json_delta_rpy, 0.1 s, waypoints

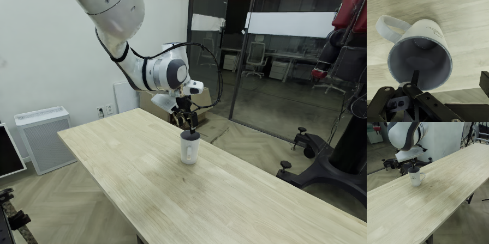R 750 72 134, 18 -9 -98, 25 97 -5, 81. Camera 222 -335 513, 69 56 -46, 65 -76 4

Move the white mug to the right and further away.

{"arm": {"position": {"x": -26.2, "y": 8.8, "z": 74.0}, "rotation": {"roll": 0.1, "pitch": 2.1, "yaw": 0.0}, "grip": 1.00}}
